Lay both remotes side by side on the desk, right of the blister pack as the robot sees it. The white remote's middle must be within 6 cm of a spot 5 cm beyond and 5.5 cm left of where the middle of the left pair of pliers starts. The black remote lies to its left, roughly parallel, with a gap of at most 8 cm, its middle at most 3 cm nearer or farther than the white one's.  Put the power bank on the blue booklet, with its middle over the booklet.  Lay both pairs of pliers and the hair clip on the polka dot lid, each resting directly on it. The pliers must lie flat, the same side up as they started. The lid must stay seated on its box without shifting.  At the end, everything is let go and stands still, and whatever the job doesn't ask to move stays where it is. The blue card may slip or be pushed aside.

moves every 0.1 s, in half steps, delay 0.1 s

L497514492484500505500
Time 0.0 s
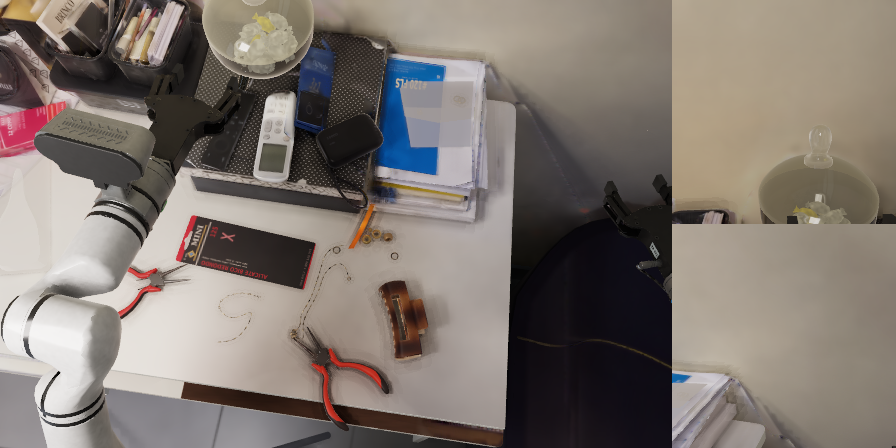C569 R592690337485529595599500515062e574677216 L457656354525526593597500474062e431674246

L495528486465502510500
L491532479449504519500e440416614
L490538475438506522500e449388629
L478538474436506526500
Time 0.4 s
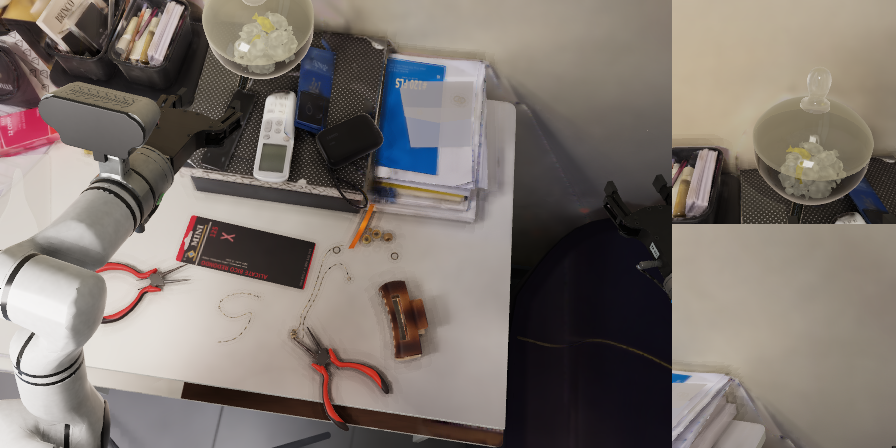C569 R592690337485529595599500515062e574677216 L456666349523560577596499472062e426662261

L480544471434504524500
L480552465439504520500
L481560461445506516500
L484554467457504511500
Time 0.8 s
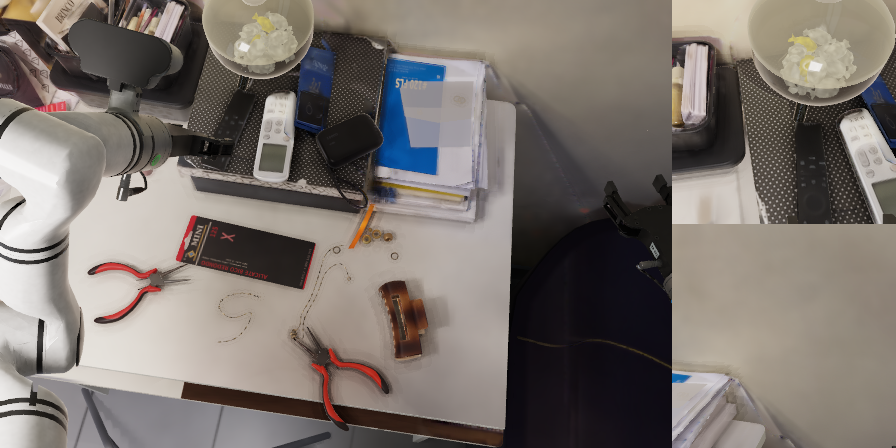C569 R592690337485529595599500515062e574677216 L452678342514590542595500469062e424644276

L488540473467502508500e495460516
L495520486484500505500e491474507
L494502500
hold
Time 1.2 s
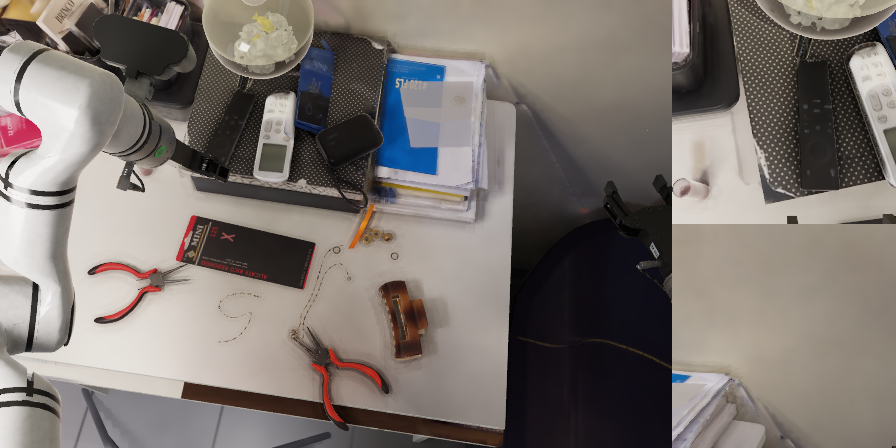C569 R592690337485529595599500515062e574677216 L450683338511595529595499468062e425638279

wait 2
L508506531500500500490
L516516559500500500490
L521522576500498500494
L525524580
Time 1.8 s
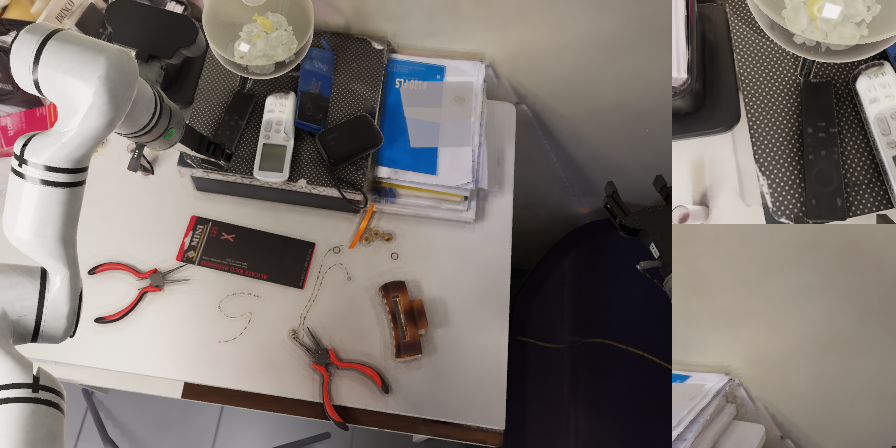C569 R592690337485529595599500515062e574677216 L453686348511595529595499468053e429633281

L520528561
L515532543
L507522520
L506508504
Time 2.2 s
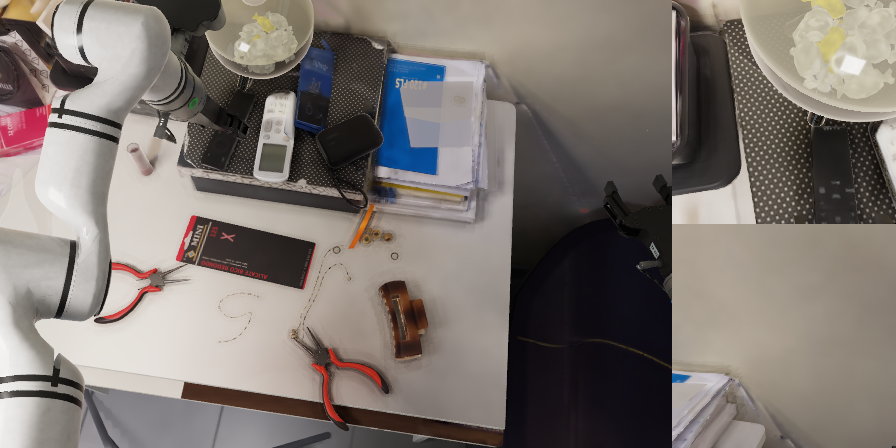C569 R592690337485529595599500515062e574677216 L455692358511595529595499469053e436627284

hold
hold
hold
L500508498
L500516498
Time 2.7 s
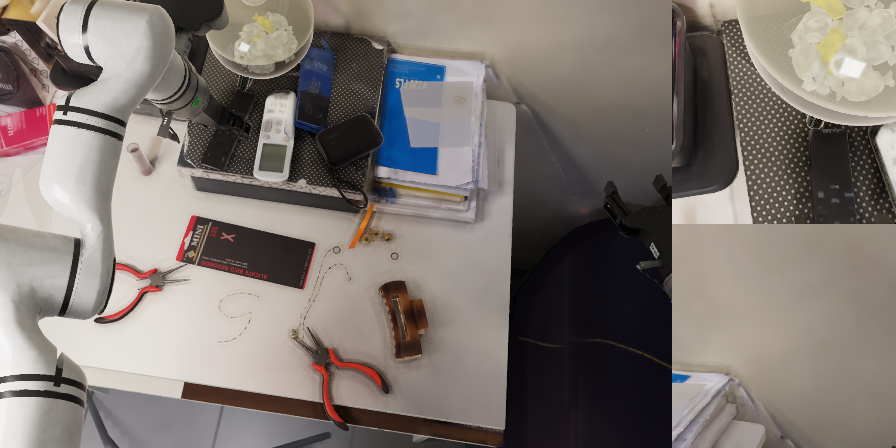C569 R592690337485529595599500515062e574677216 L456692358511595529595499469053e437626284

L500520498
L500520498
L500512500
L498504500
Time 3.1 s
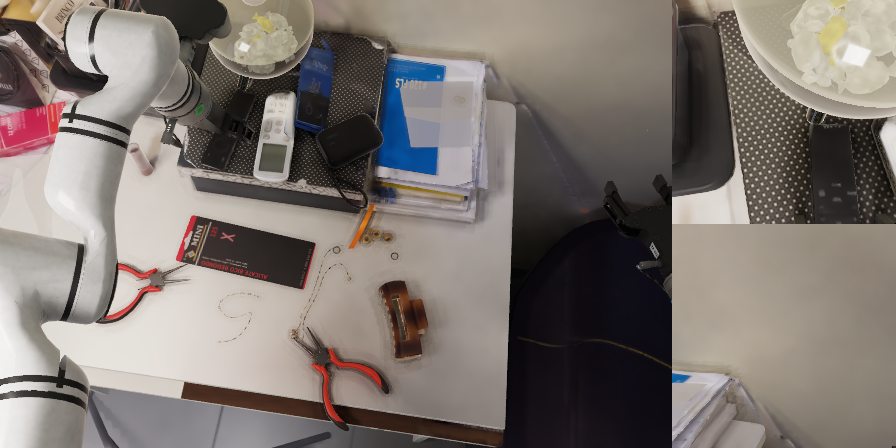C569 R592690337485529595599500515062e574677216 L456695358511595529595499469053e436628284

hold
hold
L498502500502500500460
L498502500502500500460
